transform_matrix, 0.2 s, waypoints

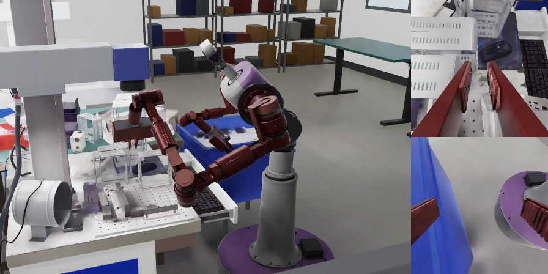R 158 -411 -83, -73 2 -69, 7 100 -4, 92. L 645 99 165, 12 -60 -79, -97 -24 3, 17. Base. Camera 498 1871 841, -8 -94 -34, -100 9 0
right matrix: -0.683 0.066 -0.727 0.158 0.074 0.997 0.021 -0.411 0.726 -0.039 -0.686 -0.083; gripper: 0.092
left matrix: 0.207 -0.970 0.124 0.645 -0.763 -0.239 -0.600 0.099 0.612 0.029 -0.790 0.165; gripper: 0.017
base: 0.000 0.000 0.000

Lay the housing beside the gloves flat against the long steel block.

right matrix: -0.684 0.066 -0.727 0.158 0.074 0.997 0.021 -0.411 0.726 -0.039 -0.686 -0.083
left matrix: 0.208 -0.969 0.130 0.648 -0.763 -0.244 -0.599 0.096 0.612 0.025 -0.790 0.162; gripper: 0.015
